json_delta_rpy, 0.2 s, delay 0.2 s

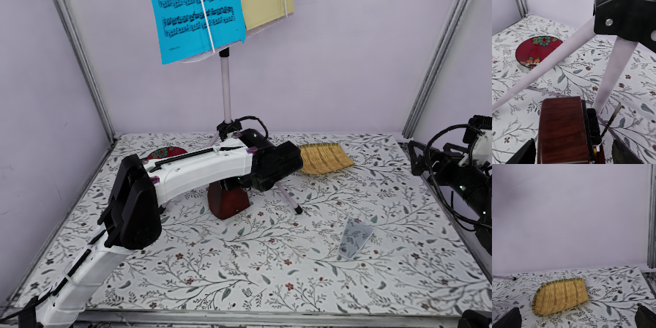R 335 -379 272, 98 18 1, 18 -96 -19, 91. L 393 76 160, 74 45 -49, 53 -85 2, 63. Camera -177 10 653, 76 3 -65, 3 -100 -1

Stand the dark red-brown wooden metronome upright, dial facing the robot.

{"left": {"position": {"x": -0.1, "y": 0.5, "z": -0.6}, "rotation": {"roll": 0.0, "pitch": 0.3, "yaw": -0.1}, "grip": 0.70}}
